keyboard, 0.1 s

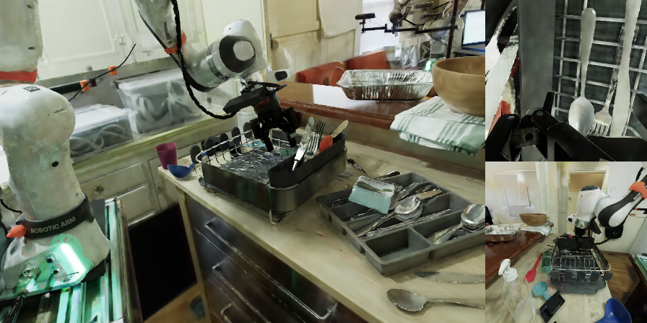R 74 343 785, 26 94 -22, -71 34 61, 76. Camera 484, -4 43 90, 99 10 0

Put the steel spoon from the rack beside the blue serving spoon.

> d1 f3 s1 x4
